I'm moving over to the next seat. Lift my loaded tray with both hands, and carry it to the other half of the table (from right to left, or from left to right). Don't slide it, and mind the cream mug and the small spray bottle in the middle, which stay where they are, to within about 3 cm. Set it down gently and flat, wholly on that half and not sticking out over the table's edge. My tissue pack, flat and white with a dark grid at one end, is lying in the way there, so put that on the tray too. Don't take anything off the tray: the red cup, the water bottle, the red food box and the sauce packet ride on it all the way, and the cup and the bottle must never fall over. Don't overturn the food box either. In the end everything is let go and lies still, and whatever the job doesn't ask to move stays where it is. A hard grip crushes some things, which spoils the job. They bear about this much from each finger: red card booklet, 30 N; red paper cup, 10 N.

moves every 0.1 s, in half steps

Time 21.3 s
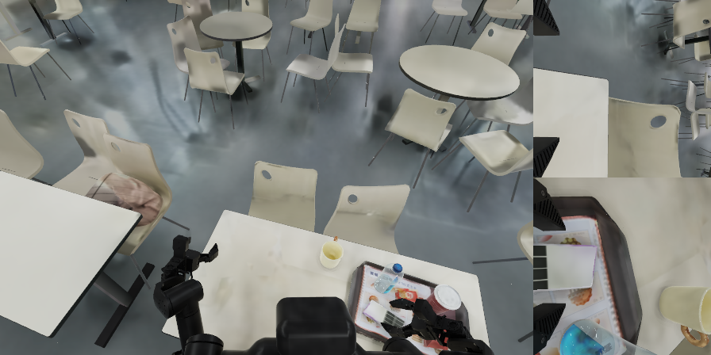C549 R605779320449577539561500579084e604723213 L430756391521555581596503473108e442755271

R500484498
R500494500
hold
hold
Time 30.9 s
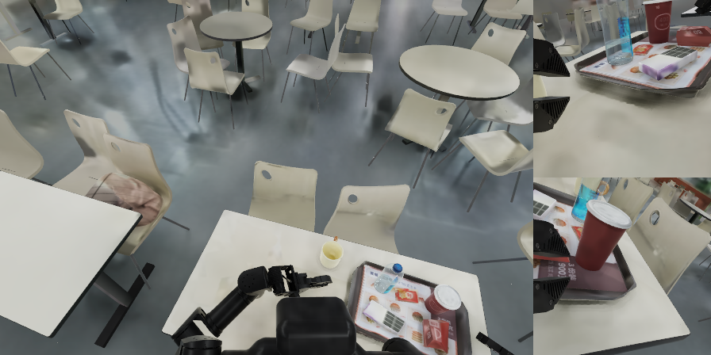C549 R679770298462552576569571486025e628710224 L558775351584549523450587499024e437748294

R512512500499506504500 L529506491507510507500
R512514502499506504500 L527506491507510505500
R512516502499506504500 L527506491507508507500
R512514502499506504500 L529506491505508507500
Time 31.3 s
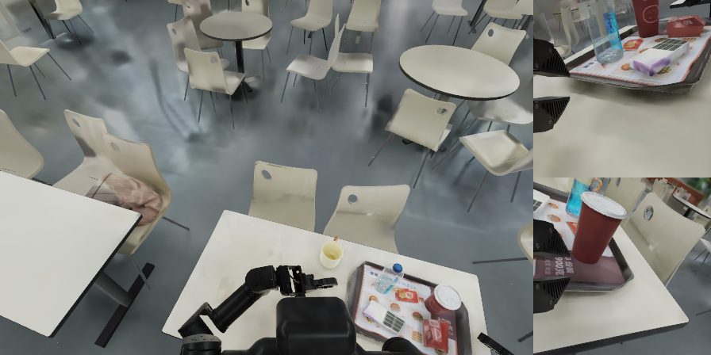C549 R682772298463552577566573483025e630710227 L563776350583552520446584507024e441748298

R511516502499504504500 L529506491505510505500
R509516503497504505500 L523508494505508505500
R505514505 L521506494505506503500
R505512503498504502500 L519504493505506503500e504488524
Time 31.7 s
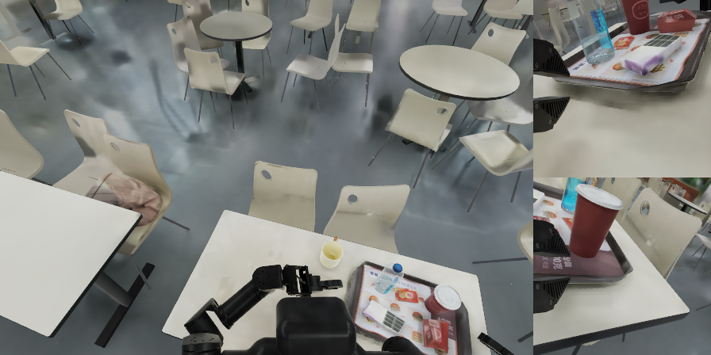C549 R684775298464552578564574480025e631711229 L568777348583553517444582512024e445747301

R505512503 L517504495505506503500e502486526
R503512504498502502500 L514504498505506505500
R501512504498502502500 L513506496503504504500
R501510504 L513504496503504504500
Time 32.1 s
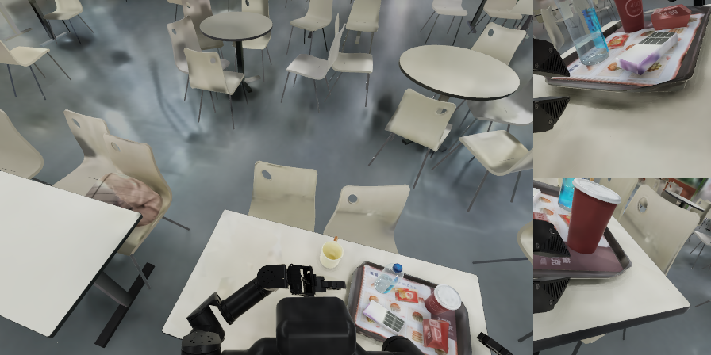C549 R684776299465552578563575478025e631712230 L571778348582555516443581516024e446745304

R500510502500502502500 L512506496503504504500
R500508502 L512502498
R500508502498502502500 L508504497502504502500e497488519
R501506504 L508504497e495486521
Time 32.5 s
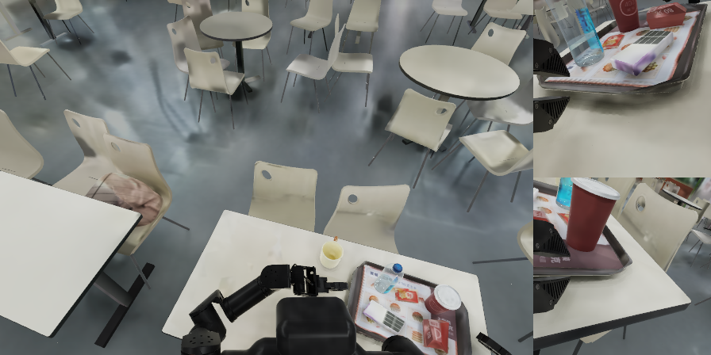C549 R684778299466552579561576477025e631712231 L573778347582556515442580518024e447744306

R501506504 L504504501503504504500
R499506504 L506504499
R498506502 L506502499
R500506502500502502500 L506504497502502502500
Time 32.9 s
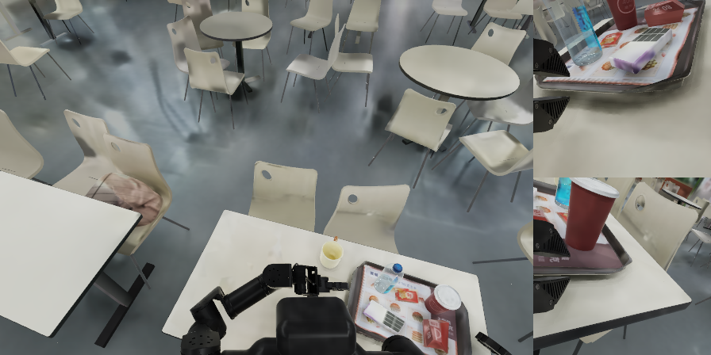C549 R685778299466551579561576477025e632712231 L574779347581557514442579520024e448743309

R500506502 L506504499
R498506502 L506502499e499488516
R498504502 L506502499502502502500e497486519
R498506502 L504504499
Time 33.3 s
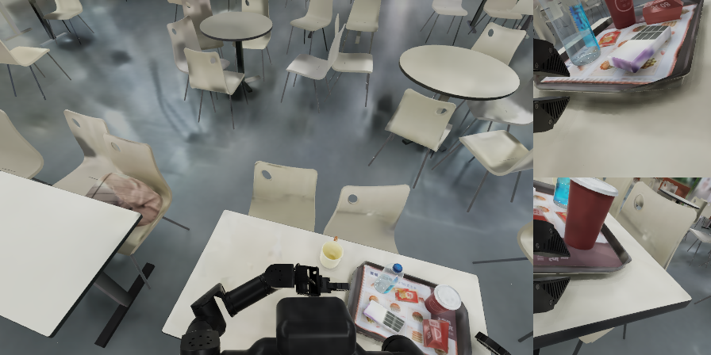C549 R685779300466551579560576476025e632713232 L575779346581557514441578522024e448741311

R498506500 L504502497500504502500
R498506502 L506502499
R500506502498502500500 L506500501
R500506500 L506502497502502500500
